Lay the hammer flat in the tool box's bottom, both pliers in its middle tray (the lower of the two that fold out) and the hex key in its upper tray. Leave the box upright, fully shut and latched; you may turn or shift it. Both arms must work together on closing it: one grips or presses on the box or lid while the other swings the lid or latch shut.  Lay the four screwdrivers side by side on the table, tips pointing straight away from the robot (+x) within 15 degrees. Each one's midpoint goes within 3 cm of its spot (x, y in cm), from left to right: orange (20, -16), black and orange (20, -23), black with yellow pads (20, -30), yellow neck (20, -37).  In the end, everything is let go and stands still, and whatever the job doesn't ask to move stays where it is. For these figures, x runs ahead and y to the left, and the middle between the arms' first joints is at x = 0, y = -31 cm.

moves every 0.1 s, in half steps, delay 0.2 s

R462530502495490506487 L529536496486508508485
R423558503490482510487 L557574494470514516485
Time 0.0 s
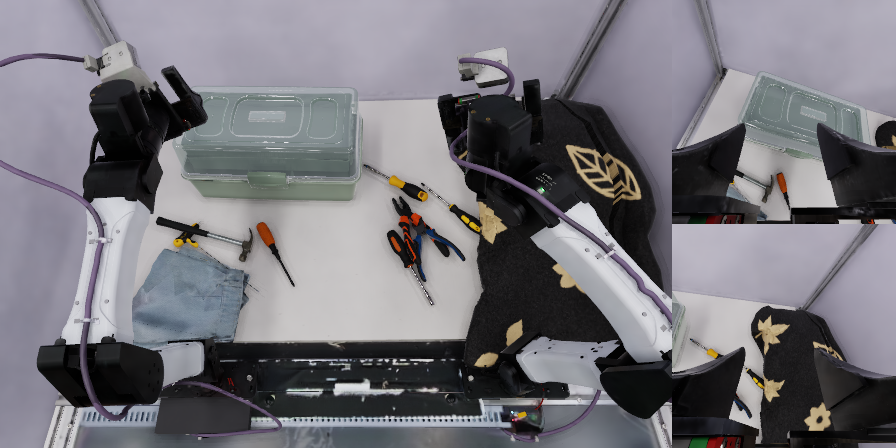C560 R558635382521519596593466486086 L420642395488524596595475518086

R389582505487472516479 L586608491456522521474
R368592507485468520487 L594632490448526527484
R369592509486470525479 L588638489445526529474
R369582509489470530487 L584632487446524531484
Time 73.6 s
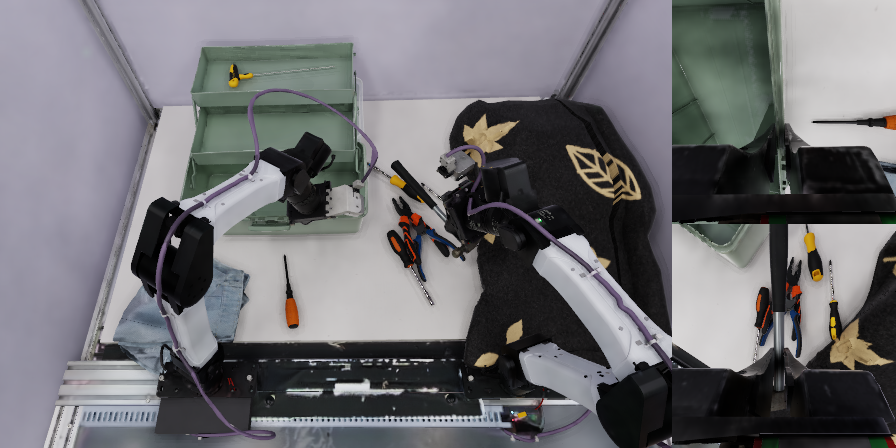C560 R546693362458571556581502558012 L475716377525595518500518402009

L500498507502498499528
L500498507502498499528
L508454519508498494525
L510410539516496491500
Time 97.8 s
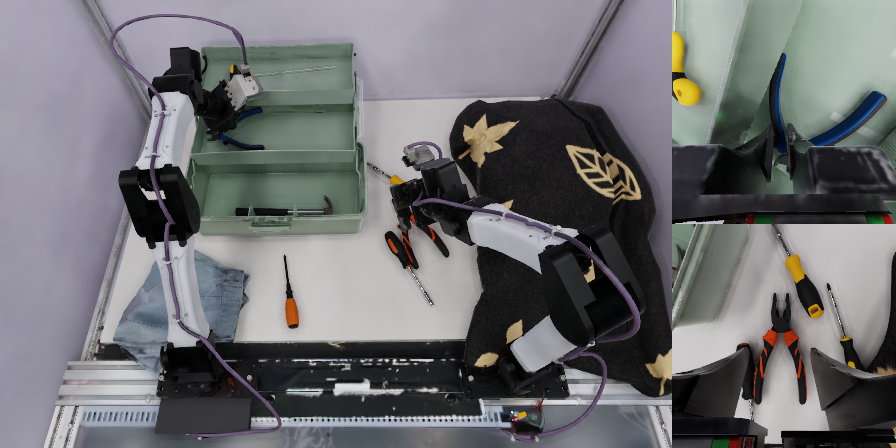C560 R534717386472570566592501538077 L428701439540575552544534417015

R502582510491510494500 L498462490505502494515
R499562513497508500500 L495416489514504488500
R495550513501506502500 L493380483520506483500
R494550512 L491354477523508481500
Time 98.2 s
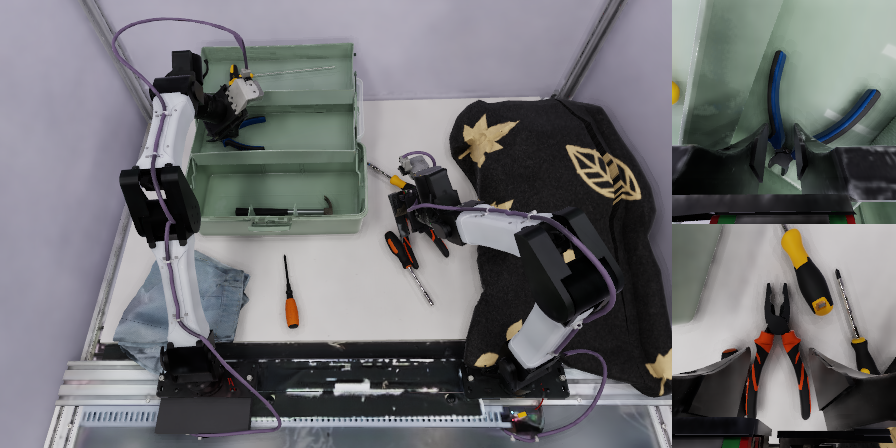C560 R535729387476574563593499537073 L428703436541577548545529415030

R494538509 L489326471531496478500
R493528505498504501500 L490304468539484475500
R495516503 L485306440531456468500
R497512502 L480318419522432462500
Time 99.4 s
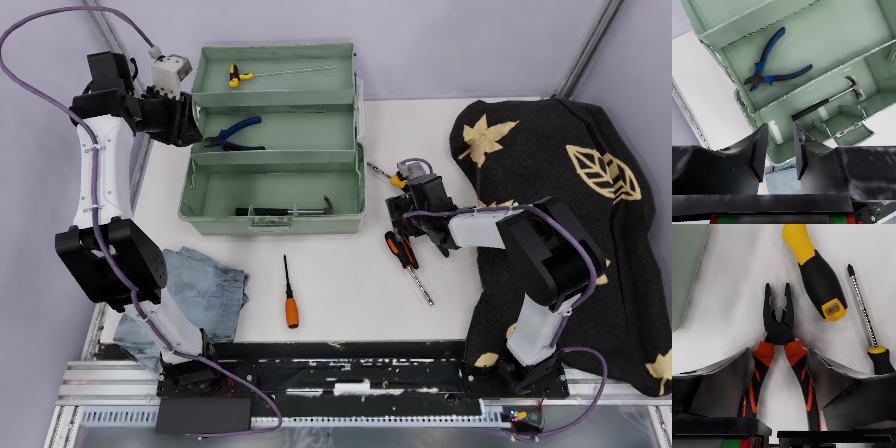C560 R534735388475573564594501535073 L418672404535568565590494457030

R503504498 L492460527523498508500
R503504498 L494460523520498508500
R504504495 L495464518517500507500
R504504495 L497470510513500505500
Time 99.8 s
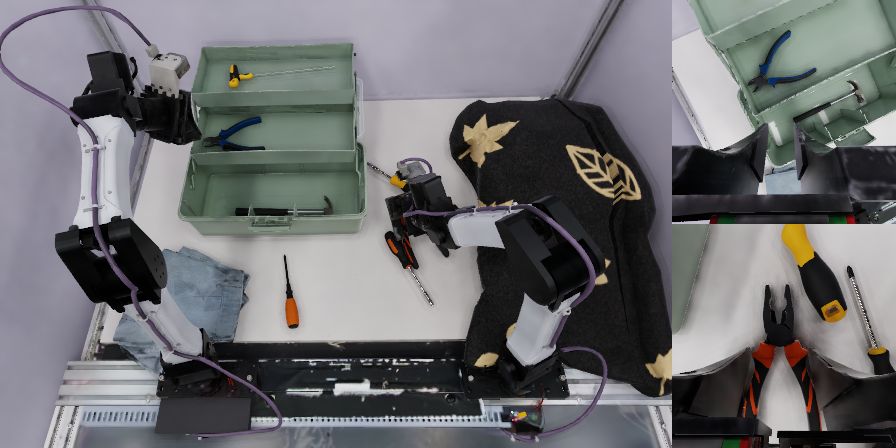C560 R533735389476573564594501534073 L417672406533566567591496460030

R504504495 L501476504510502503500
R502504496 L501482502507502503500
R504504495 L503492500
R504504495
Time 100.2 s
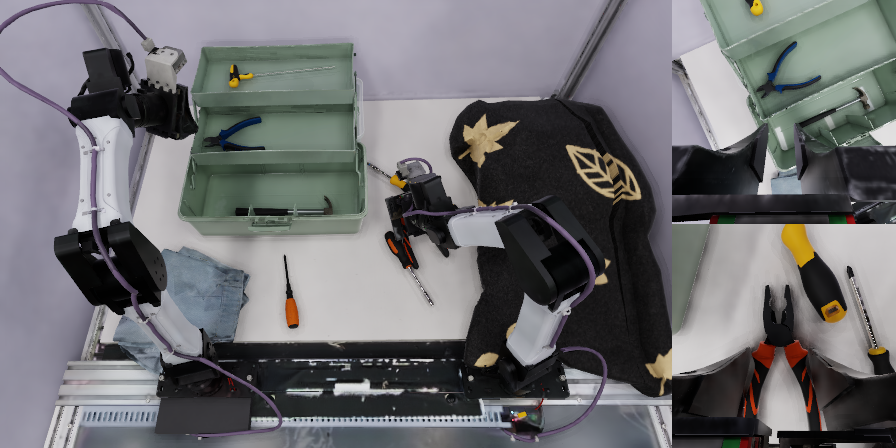C560 R533735389476573564594501534073 L416668408530563571592500461030

R502504496
R502504496
R502504496
R502504496
R502504496
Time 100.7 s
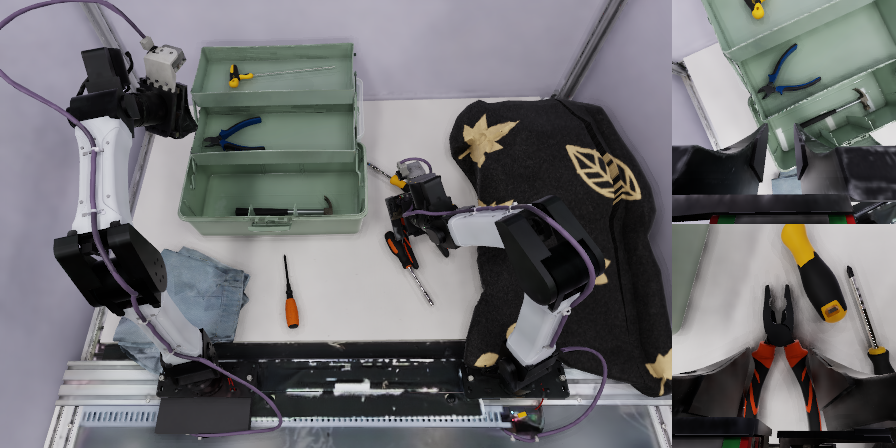C560 R533735389476573564594501534073 L416667408530562572592501461030

R502504496
R502504496
R502504496
R502504496
R502504496
R502504496 L500504500
R502504496 L500504500
R502504496500500500460 L500504500
R502504496499500498460 L500506500
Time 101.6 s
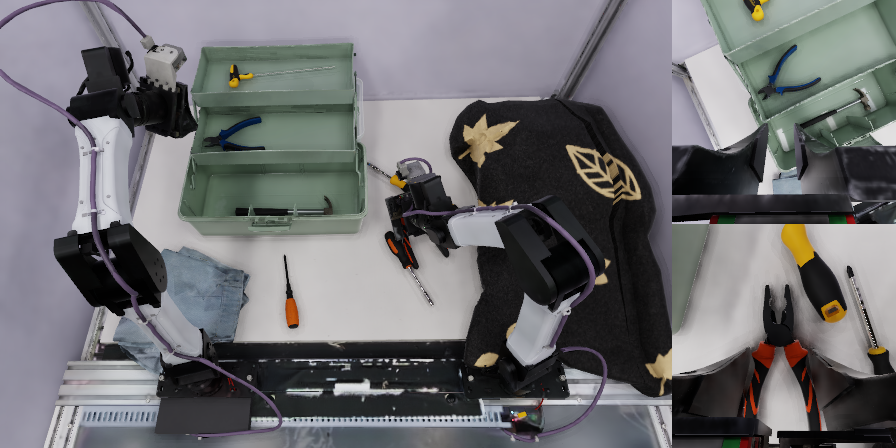C560 R533735389476573564594501534073 L416667408530562572592501460030

R503504498500500500460 L500506500
R503502498500500500460 L500506500
R503504498500500500460 L500506500
R503504498500500500460 L500506500
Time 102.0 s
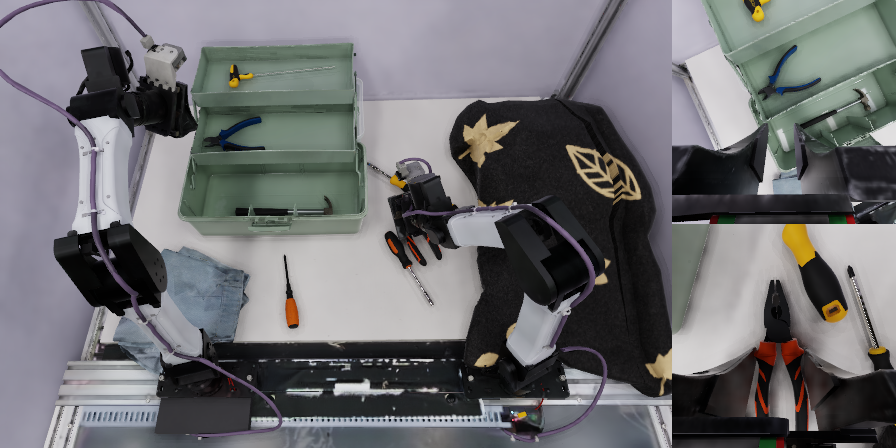C560 R533735389476573564594501534058 L416667408530562572592502460030

R497438510505500504490 L500504500
R489372520513500508490 L500504500
R492334513513500508490 L500504500
R490298517522500511490
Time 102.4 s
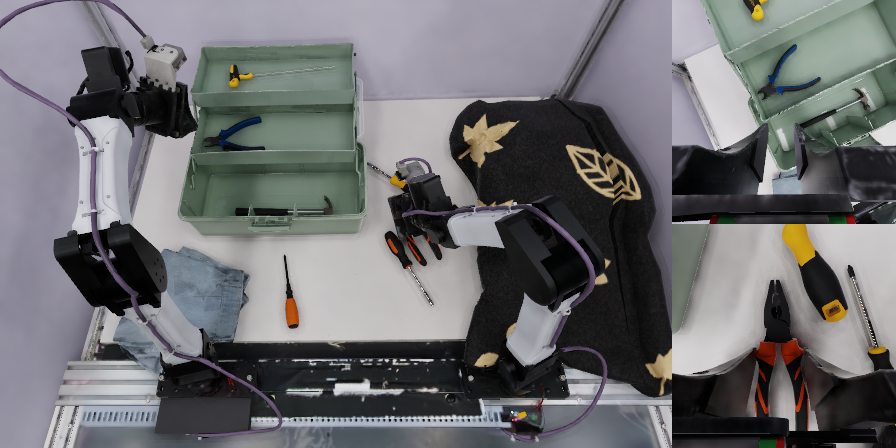C560 R534735388477575562594500534058 L416667408530562572592501460030

R482276527532500517490
R483276524533500519490
R464296535532478517490
R445312546532460514490
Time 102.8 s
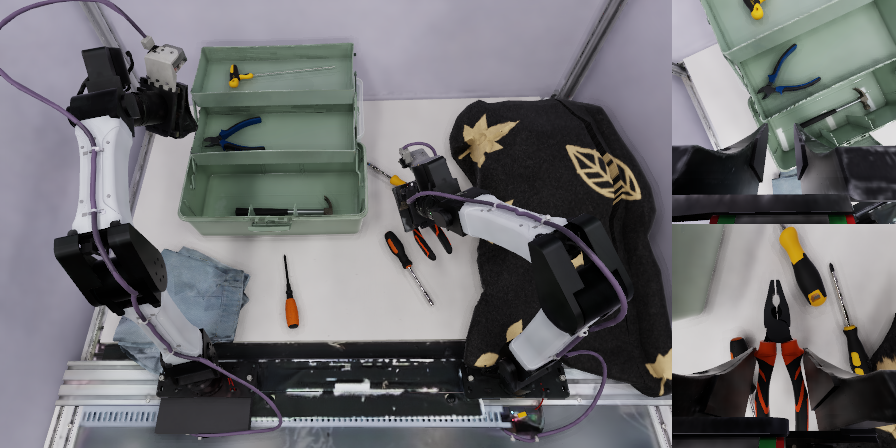C560 R536718384479578559594499535058 L416667408531563572592501460030

R420316574541432513490
R405314594548414513490
R394320606552404512490
R397322607557400511490
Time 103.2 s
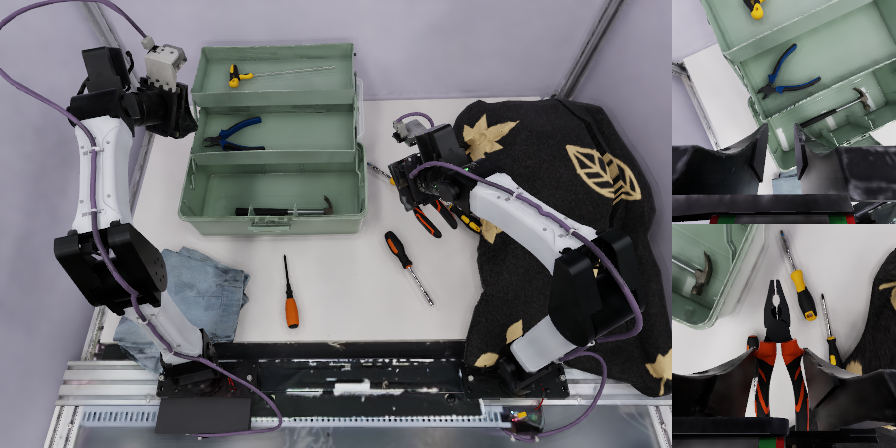C560 R530699388469575558586497550058 L416667408531563572592501460030

R390336597558410513490
R382350583559420515490
R374376574558440516490
R371396571558458516490
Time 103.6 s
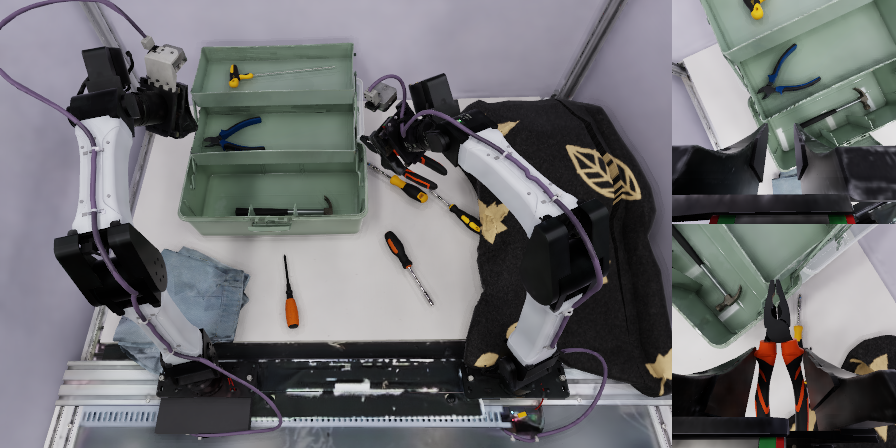C560 R518685403447569549559488580058 L416667408531563572592501460030

R361402566557466519490
R353396569558472523490
R355378582564476528490
R360364593569480532490
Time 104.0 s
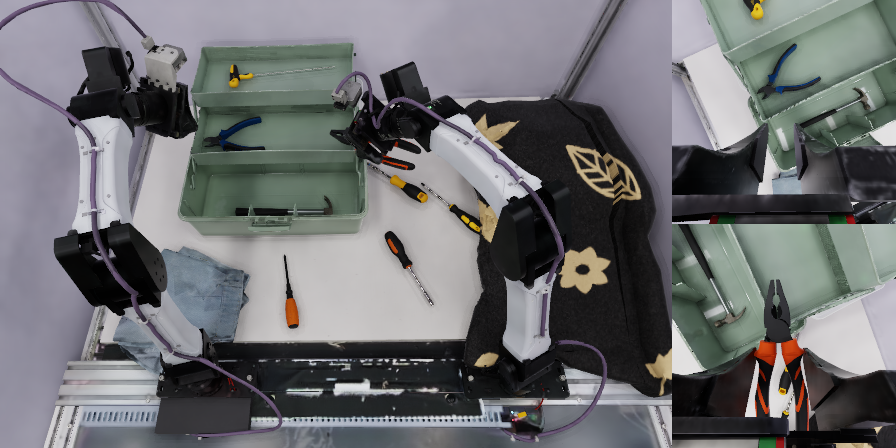C560 R502687409440567543541480589058 L416667408531563572592501460030

R365356593570482534490
R365354590570484534490
R378366581563486534490
R396378571556488534490
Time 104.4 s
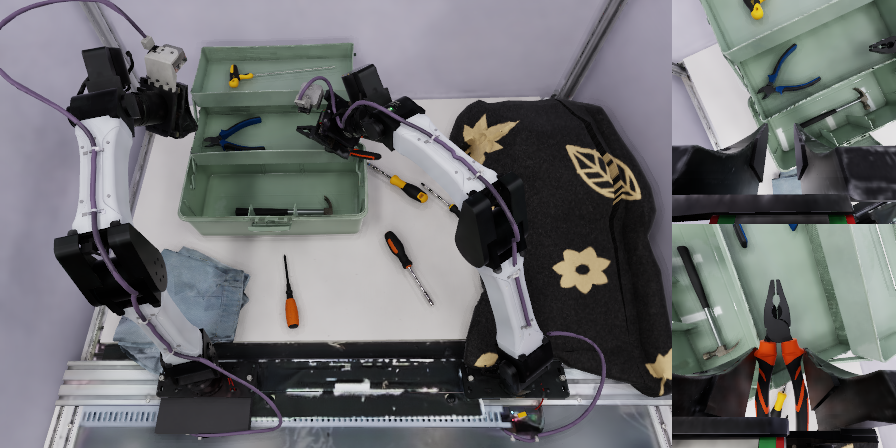C560 R484690418435562544531469590058 L416667408531563572592501460030

R425412557544490531490
R444448549532492529490
R459452543525496529490
R463450541522496528490
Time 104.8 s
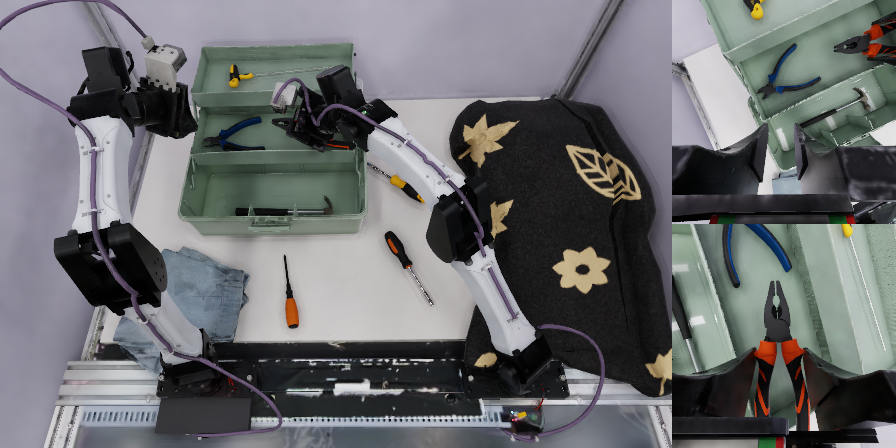C560 R471692425431555546528461588058 L416667408531563572592501460030

R470448538520498528490
R474462533513498525490
R481492525504500519490
R487524519495502513490
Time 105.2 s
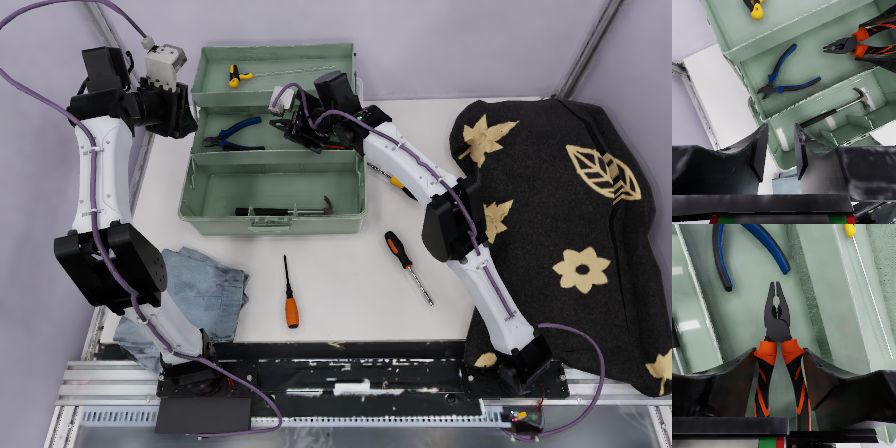C560 R469695428430553548528459587058 L416667408531563572592501460030

R488522514496500512490
R490520510495500511490
R490518507496498508490
R490518507496498508490
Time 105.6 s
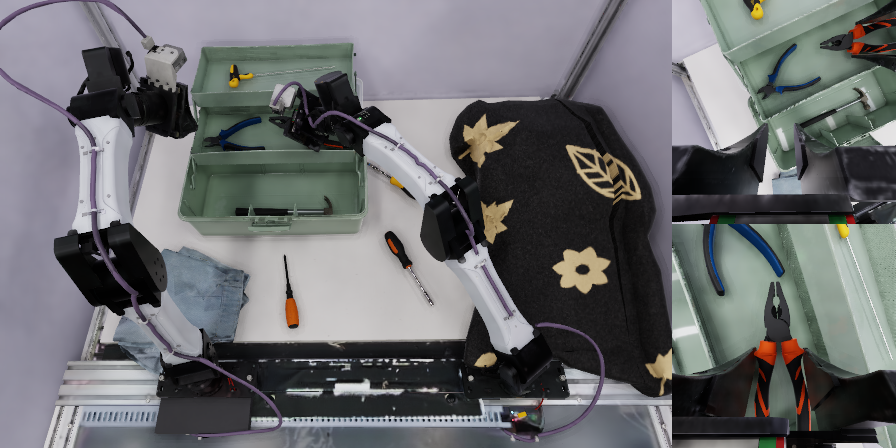C560 R468696430429550550531459586058 L416667408531563572592501460030

R490518507496498508490
R489518505496498508490
R491518504496498508490
R491518504496498508490
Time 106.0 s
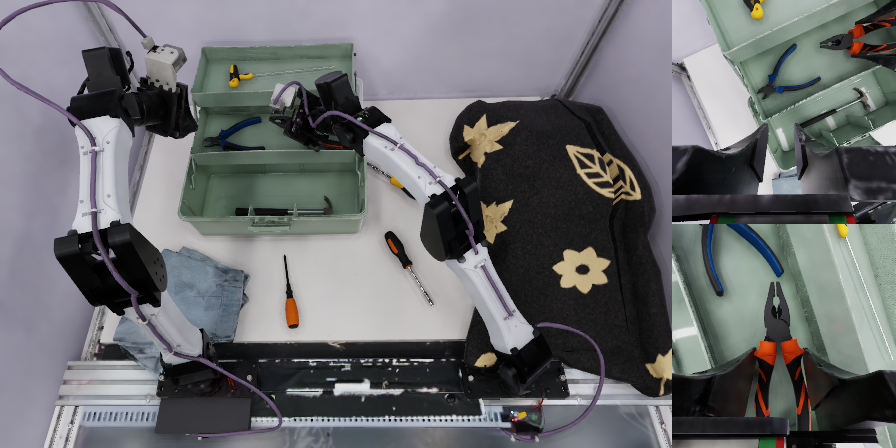C560 R468696430429550550532460586058 L416667408531563572592501460030

R490514507497500502490
R490510507499500498490
R492510506500500497514
R494508499498500497511
R493490490500496500510
R488474486501494504500
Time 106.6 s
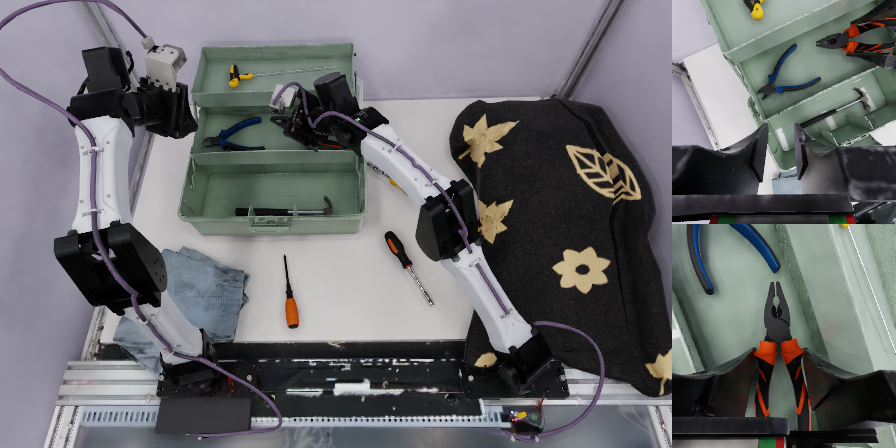C560 R468700433431552551533459585062 L416667408531563572592501460030

R487474485501494504500
R487474485501494504500
R498438477503494508500
R513400469506494508500
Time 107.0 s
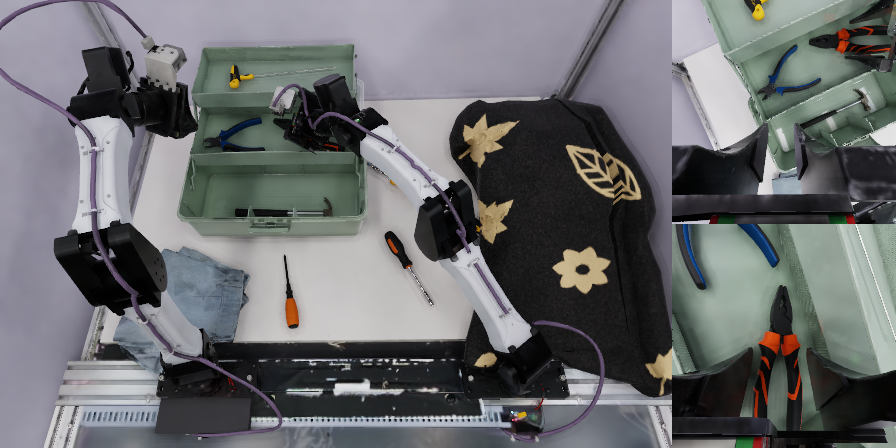C560 R469701433432553551533459585067 L416667408531563572592501460030

R526380457505494507500
R534358451503494508500
R538350449508500514500
R538354449511508522500
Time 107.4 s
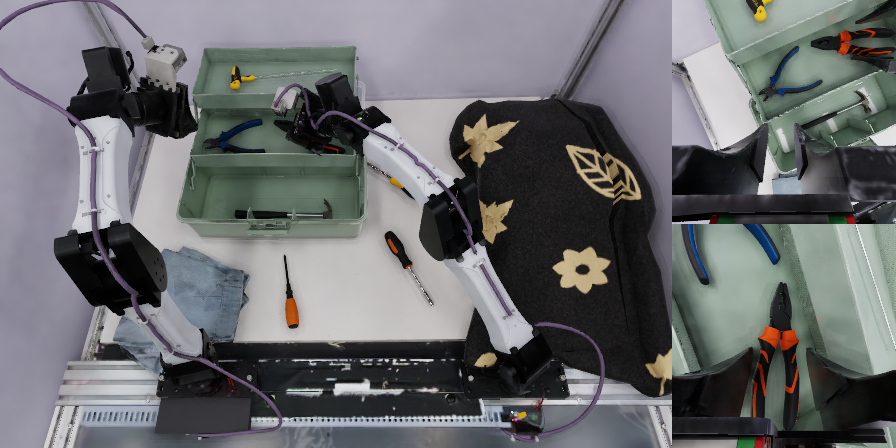C560 R471698430433555550531460586067 L416667408531563572592501460030

R544382444510520528488
R540388450513530535488
R545394442512540538481
R552396434510548542489
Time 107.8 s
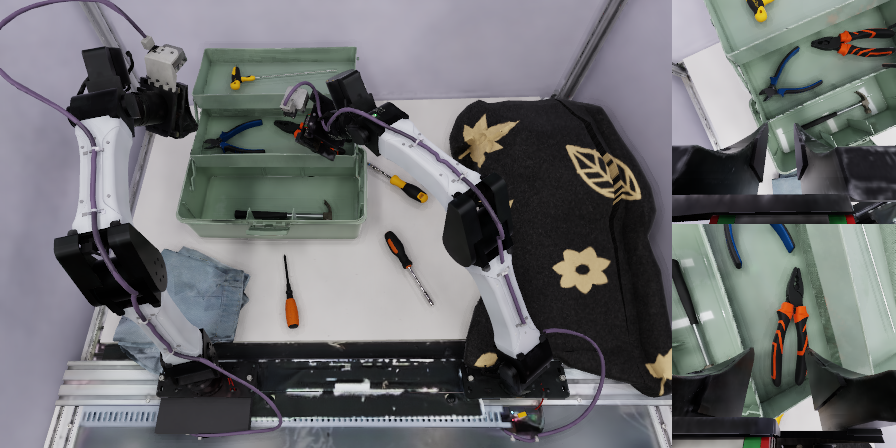C560 R479691417435559547533466588060 L416667408531563572592501460030

R564400421508558543480 L527502496496480471510
R573396417508566546486 L554502489492460440510
R582402411506572547478 L576502486489440415518
R586410407502574545486 L586478491494428404511
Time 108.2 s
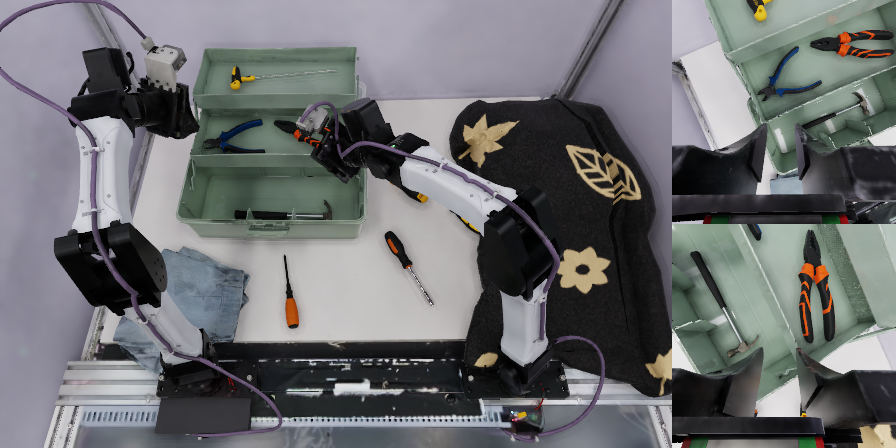C560 R489691399441560554550475583037 L418669407531563571593495463035

R588426406498576546479 L588454499501422401518
R587440405495576545488 L582446506503416400511
R561460423491578560485 L576452510501412397518
R532476441491578575493 L571456514498410396511
